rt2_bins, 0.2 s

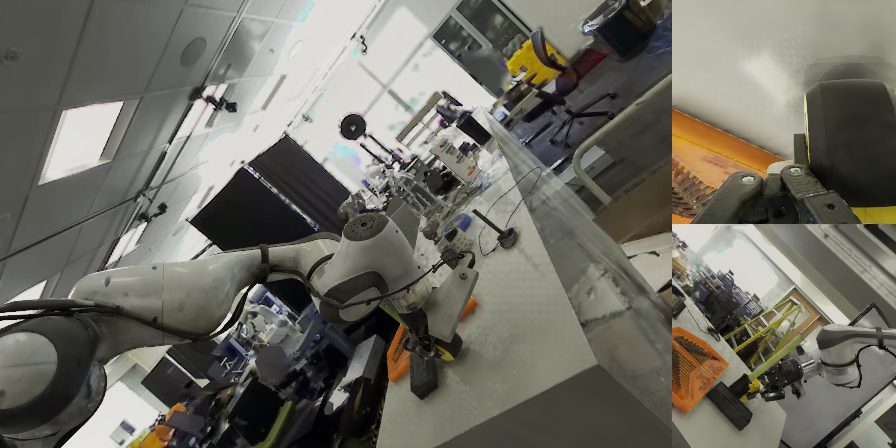R 612 122 43, 11 52 -85, -99 10 -7, 50. Camera 236 -531 408, 54 84 -7, 52 -40 -75

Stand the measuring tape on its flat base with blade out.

0 127 128 140 128 128 128 225
